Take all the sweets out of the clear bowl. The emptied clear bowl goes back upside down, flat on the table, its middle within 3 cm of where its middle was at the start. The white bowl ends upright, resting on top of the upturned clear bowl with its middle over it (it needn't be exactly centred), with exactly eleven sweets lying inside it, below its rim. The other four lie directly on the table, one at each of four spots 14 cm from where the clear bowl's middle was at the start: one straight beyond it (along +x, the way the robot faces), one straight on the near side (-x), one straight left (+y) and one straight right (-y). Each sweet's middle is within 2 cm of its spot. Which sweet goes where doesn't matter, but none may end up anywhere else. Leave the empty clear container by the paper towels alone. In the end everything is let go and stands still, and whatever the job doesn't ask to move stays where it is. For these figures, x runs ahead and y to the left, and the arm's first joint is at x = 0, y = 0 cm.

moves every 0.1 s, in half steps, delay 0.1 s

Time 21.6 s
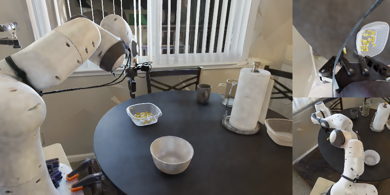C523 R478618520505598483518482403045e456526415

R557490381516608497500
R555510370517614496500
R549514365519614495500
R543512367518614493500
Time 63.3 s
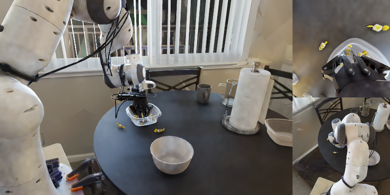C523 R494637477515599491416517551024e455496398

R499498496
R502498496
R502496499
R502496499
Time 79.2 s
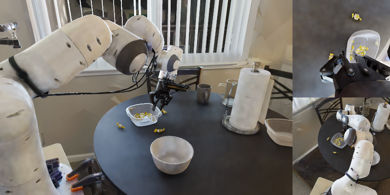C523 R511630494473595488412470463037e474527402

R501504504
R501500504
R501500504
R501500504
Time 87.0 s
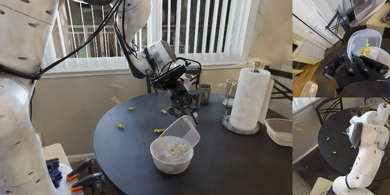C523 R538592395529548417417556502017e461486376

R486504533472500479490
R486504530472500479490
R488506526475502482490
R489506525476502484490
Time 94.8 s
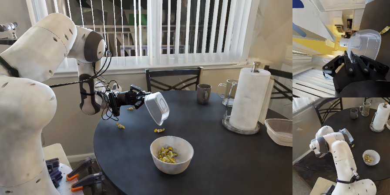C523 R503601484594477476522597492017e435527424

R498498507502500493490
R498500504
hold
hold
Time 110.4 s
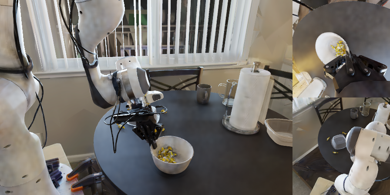C523 R504624407528595486416531544009e442472361

R485374554
R482358581496496493492
R476358601495496488492
R466394628495496488492
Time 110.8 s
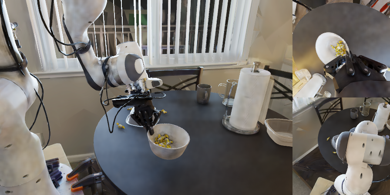C523 R501612416525596487415528544008e431469361

R463432649496496493492
R463468664
R465492673
R469506680
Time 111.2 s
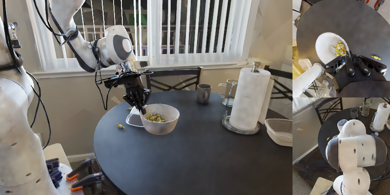C523 R493601435530594487415533541008e424469363

R474514687500506503492
R476518690500506503492
R476518692498506501492
R476518692498506501492
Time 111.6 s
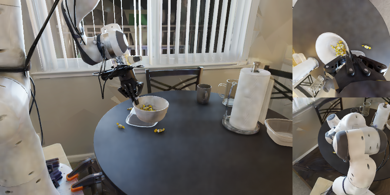C523 R485601458529595487414532540008e437473372

R476518690497506500492
R483518673499508498492
R491518657497508497492
R502518624497508497492
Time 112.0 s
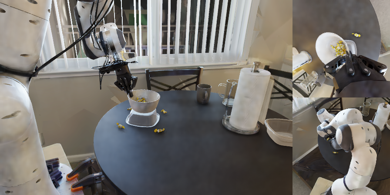C523 R478602482528595487414530540008e447483385

R510516596496508495492
R519514563498508494492
R525510539498508494492
R528506524496508493492
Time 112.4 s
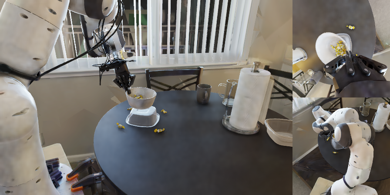C523 R475604495526596487413529540008e451490394

R528502515496506493492
R524502513498506491492
R523502512498504491492
R517502511498504494492
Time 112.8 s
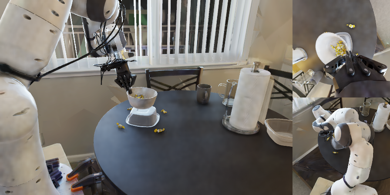C523 R476604496527595486414530541008e451492395

R511504509
R505502506
hold
hold
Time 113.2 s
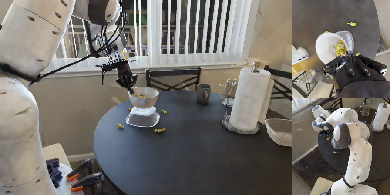C523 R478605497528595485415532542008e452493397

hold
R499498496
R499498496
R499498496
R499498496
R499498496
R499498496
R499498496
R499498496
R499498496
R499498496
R499498496
R499498496
R499498496
R499510496
R500522497
R500530497
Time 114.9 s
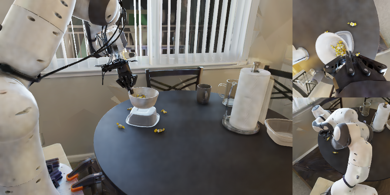C523 R478605497528595485415532542008e452494397

R501536502
R504536507
R502534514
R500530516
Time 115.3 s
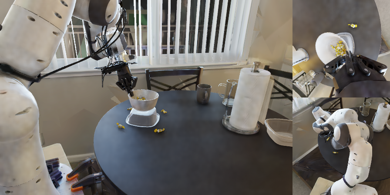C523 R478608495529594483415533541008e452494397

R500524518
R498520520
R498518520
R498518520
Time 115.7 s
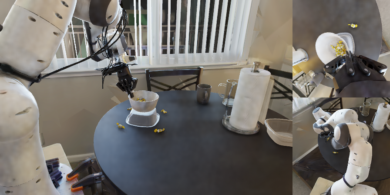C523 R478609494529594483415533541008e452494397

R498518520
R500516516
R500512513
R501506510
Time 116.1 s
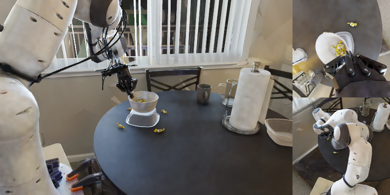C523 R478610496529594485415533542008e453495398

R502506509
R501506507
R500506506
R498506504
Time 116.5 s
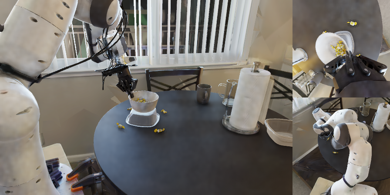C523 R478610497529595485416533542008e453495398

R498506501
R497506500
R496506498
R496506498
R496506498
R496506498500500500532
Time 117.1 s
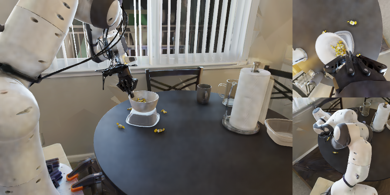C523 R478610497529595485416532543008e453496399

R496504498500500500532
R496504498500500500531
R500498497500500500522
R498466501500500497513
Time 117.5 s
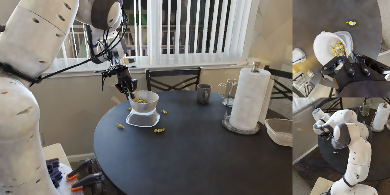C523 R477612497528595485415532542031e453496399

R492436506500502497505
R484390509
R474352503
R474334493
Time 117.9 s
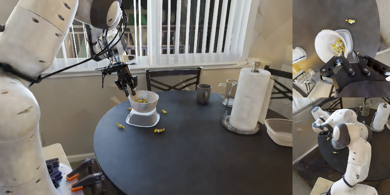C523 R477607500529595487416532543040e452495399

R477332485
R485364479496498501500
R488398476494498502500
R491442474493498504500
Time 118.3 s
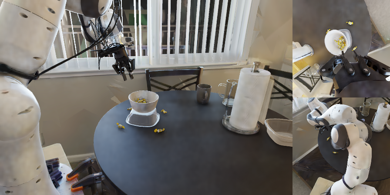C523 R475585502530595488416532544040e447489395

R492470475493500504500
R491486476493500504500
R489488478493500504500
R490488479494500505500
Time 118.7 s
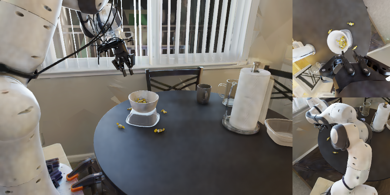C523 R475581502531594488416533544040e445487394

R490488479494500505500
R491488484
R495488488
R498490491
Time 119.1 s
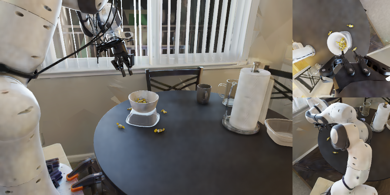C523 R474580500529595485416532543040e445487393

R500494494
R502498496
hold
R500504497
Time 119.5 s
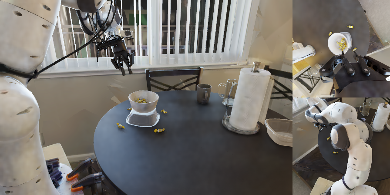C523 R474579499528595485416532543040e445486393

R499504498
R499504498
R499504498
hold
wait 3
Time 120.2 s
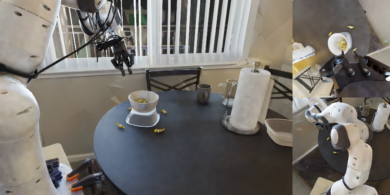C523 R474579499528595485415532543040e445486393

hold
hold
hold
hold
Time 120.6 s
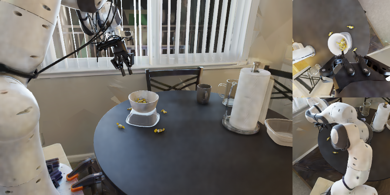C523 R474579499528595485415532543040e445486393

hold
hold
hold
hold
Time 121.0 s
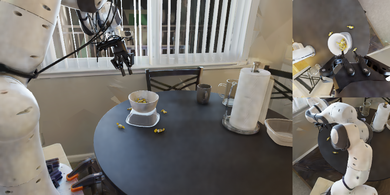C523 R474579499528595485415532543040e445486393

hold
hold
hold
hold
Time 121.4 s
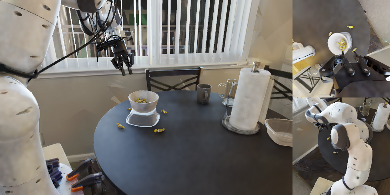C523 R474579499528595485415532543040e445486393

done
